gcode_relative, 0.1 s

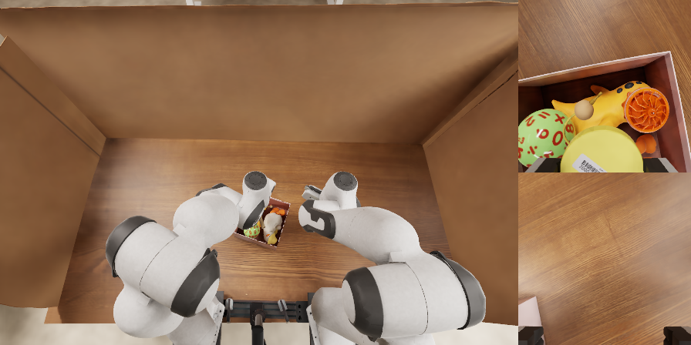R 357 -225 176, 0 0 -100, -48 -88 -1, 77. L 355 37 161, -1 -1 -100, 88 -48 -1, 49. Camera 25 13 1223, 42 2 -91, 2 -100 -1

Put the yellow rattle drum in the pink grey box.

T1 G91 G1 X0.0 Y0.0 Z0.0 A0.0 B0.0 C0.0 S78.0
T2 G91 G1 X1.5 Y-7.9 Z-7.0 A0.1 B-0.2 C0.8 S5.1
